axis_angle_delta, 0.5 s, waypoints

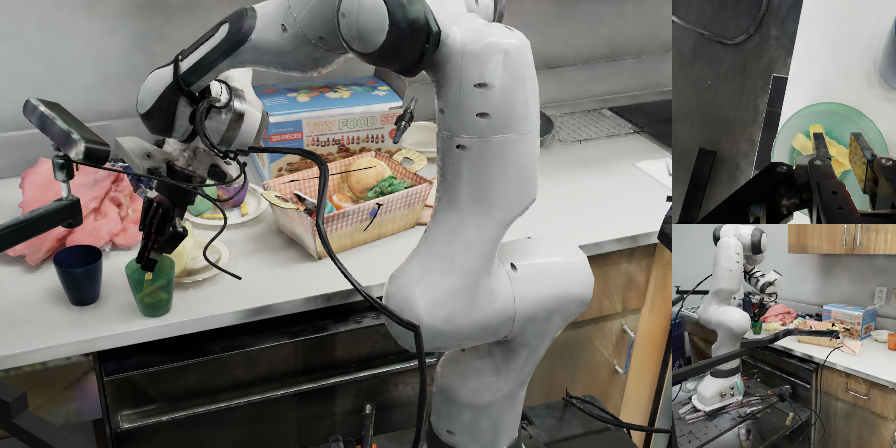R 455 371 291, -14 46 -88, 97 25 -2, 20. Camera -766 389 1016, 84 -23 -49, -26 -97 0

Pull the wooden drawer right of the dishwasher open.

position: -4.2 -20.9 2.4; rotation: -0.93 0.34 0.13 12.8; gripper: 2.1
